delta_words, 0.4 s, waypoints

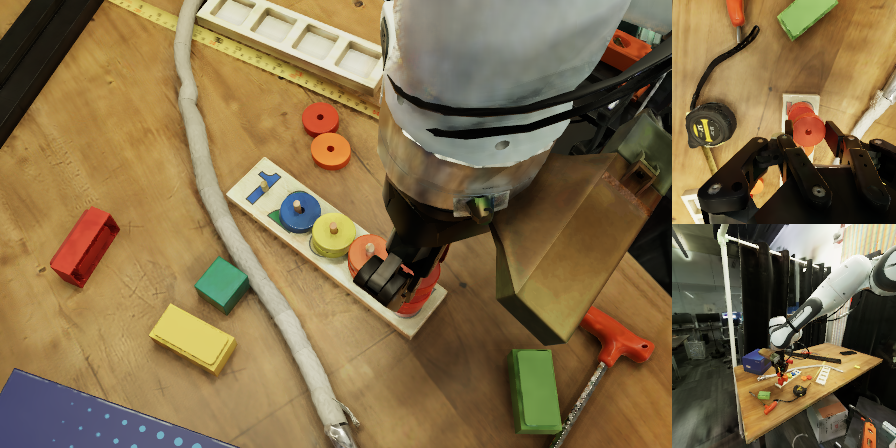R 63 462 198, 0 100 0, -63 0 -78, 35. Camera 546, 0 89 45, 100 0 0

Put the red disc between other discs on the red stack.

R left 1 down 5 away 3 tipaway 0 close 11
